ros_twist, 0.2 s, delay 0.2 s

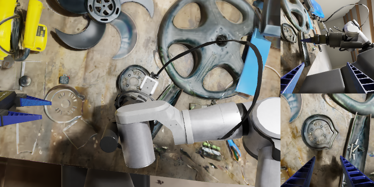R 291 -105 88, 29 -16 -94, -45 -89 2, 61. L 278 149 226, -2 -100 1, -29 2 96, 103. Camera 297 3 861, 3 -16 -99, -1 -99 16

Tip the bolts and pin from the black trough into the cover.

right_twist: {linear: {x: -0.122, y: -0.076, z: 0.011}, angular: {x: 0.01, y: -0.02, z: -0.24}}
right_gripper: {position: 0.077}
left_twist: {linear: {x: 0.000, y: 0.000, z: 0.000}, angular: {x: 0.00, y: 0.00, z: 0.00}}
left_gripper: {position: 0.103}
